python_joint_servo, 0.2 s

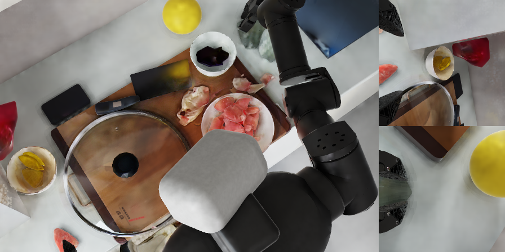R joints -42 -22 -12 -58 62 29 91, 554 -464 21, 26 22 -94, 64 -77 0, 37. L joints 55 8 50 -162 27 48 -33, 277 340 150, 80 -21 -56, -28 -96 -4, 92. Camera -8 119 1284, 28 -19 -94, -57 -82 0
right.servo_j([-0.739, -0.384, -0.217, -1.015, 1.080, 0.513, 1.580])
right.gripper.move(0.037)
left.servo_j([0.967, 0.139, 0.876, -2.819, 0.476, 0.839, -0.577])
left.gripper.move(0.092)

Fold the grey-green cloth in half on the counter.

right.servo_j([-0.743, -0.377, -0.215, -0.998, 1.078, 0.510, 1.562])
right.gripper.move(0.000)
